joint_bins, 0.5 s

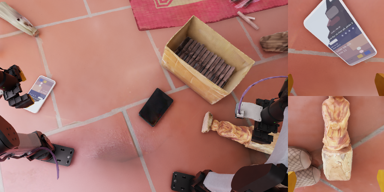R joints -23 90 86 -85 8 -107, 246 -427 189, -2 -13 -99, 99 -11 -1, 92. L joints 42 82 59 -68 14 -88, 196 422 105, 14 -20 -97, 77 64 -2, 92. Camera -2 0 857, 35 -2 -93, 21 -97 10

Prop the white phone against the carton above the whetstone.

128 128 128 129 128 128 254 139 126 121 134 129 124 255
